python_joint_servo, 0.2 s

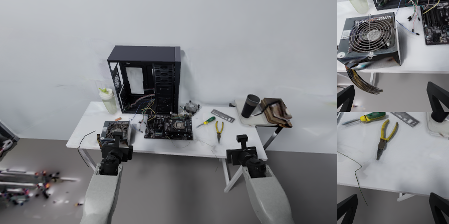R joints 6 -9 1 97 -1 -41 0, 593 -288 142, 77 -7 -63, 3 -99 15, 89. L joints -5 9 0 -97 1 39 -1, 604 301 157, 79 10 -60, 0 -99 -16, 90. Torso joints -170. Base. Head 0 47. Camera 156 62 881, 69 0 -72, 0 -100 0
right.servo_j([0.102, -0.165, 0.011, 1.690, -0.012, -0.711, 0.001])
right.gripper.move(0.089)
left.servo_j([-0.089, 0.163, 0.006, -1.692, 0.009, 0.689, -0.016])
left.gripper.move(0.090)
torso.move(-0.170)
base.move(0.000, 0.000, 0.000)
head.move(0.000, 0.812)

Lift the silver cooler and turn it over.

base.move(0.010, 0.000, 0.000)
